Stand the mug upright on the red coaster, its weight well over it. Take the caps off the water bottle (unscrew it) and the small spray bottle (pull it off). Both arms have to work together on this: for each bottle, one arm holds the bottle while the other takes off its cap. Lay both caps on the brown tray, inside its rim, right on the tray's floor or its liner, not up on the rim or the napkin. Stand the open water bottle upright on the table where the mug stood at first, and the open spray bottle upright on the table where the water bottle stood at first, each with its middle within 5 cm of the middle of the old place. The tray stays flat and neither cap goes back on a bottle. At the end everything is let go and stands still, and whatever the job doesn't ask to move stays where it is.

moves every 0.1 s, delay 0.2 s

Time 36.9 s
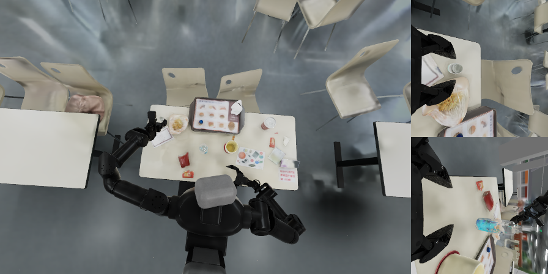C580 R527853247416542535538500592092e613771168 L412838344507580560599500489056e378737241

L499507502
L499506501
L498505501
L498505501
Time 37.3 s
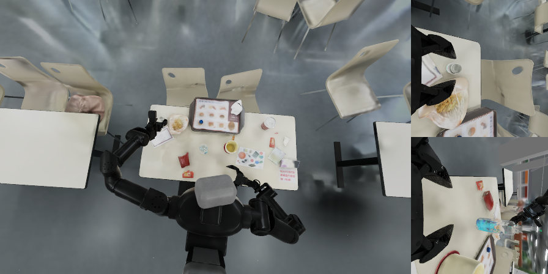C580 R527853247416542535538500592092e613771168 L412840345507580560599500489056e379738243

L498506501
L499506501
L499505501
L499505501
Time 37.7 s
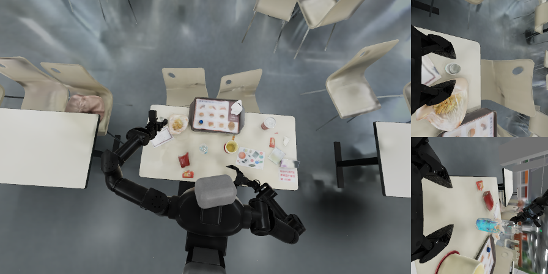C580 R527853247416542535538500592092e613771168 L412841346507580560599500489056e380739244

L498505501
L498506501
L498505501
L499505500
